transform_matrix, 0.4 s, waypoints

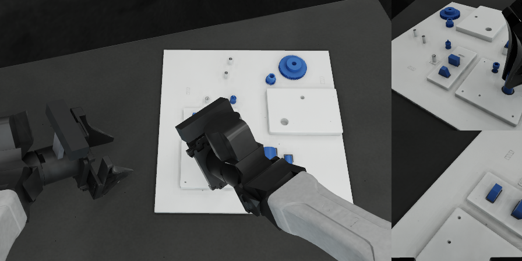R 426 -86 43, 65 26 -71, 36 -93 -1, 13. L 471 76 90, 25 -88 -41, -96 -28 1, 73. Camera 169 6 763, 42 -11 -90, -27 -96 -1
right matrix: 0.668 0.360 0.651 0.426 0.253 -0.933 0.257 -0.086 0.700 -0.007 -0.714 0.043; gripper: 0.013
left matrix: 0.121 -0.960 0.251 0.471 -0.392 -0.279 -0.877 0.076 0.912 0.008 -0.410 0.090; gripper: 0.073

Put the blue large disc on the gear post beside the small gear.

right matrix: 0.637 0.360 0.681 0.427 0.241 -0.933 0.268 -0.085 0.732 -0.007 -0.681 0.064; gripper: 0.032
left matrix: 0.120 -0.959 0.255 0.471 -0.393 -0.282 -0.875 0.076 0.912 0.005 -0.411 0.090
